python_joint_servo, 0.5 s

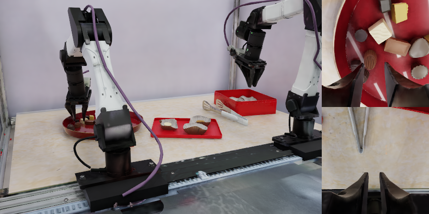R joints 1 80 70 -64 1 0, 262 -306 161, 26 1 -97, 0 -100 0, 17. L joints 3 124 96 -41 9 23, 471 327 41, 35 -13 -93, -35 -94 -1, 31. Camera -646 478 367, 89 -39 -26, -40 -92 0
right.servo_j([0.011, 1.399, 1.224, -1.115, 0.011, 0.005])
right.gripper.move(0.017)
left.servo_j([0.054, 2.161, 1.672, -0.708, 0.149, 0.404])
left.gripper.move(0.031)

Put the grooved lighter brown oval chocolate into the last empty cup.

left.servo_j([0.053, 2.149, 1.660, -0.701, 0.146, 0.402])
left.gripper.move(0.032)
